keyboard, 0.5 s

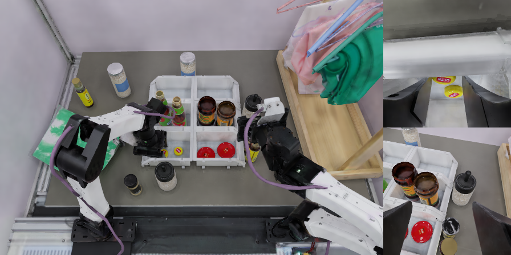R 170 742 455, -20 18 96, 98 -3 20, 86. L -126 952 439, 0 100 0, 12 0 99, 42. Camera 969, -2 87 49, 100 2 0

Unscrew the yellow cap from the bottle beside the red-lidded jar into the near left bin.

R> d1 r1
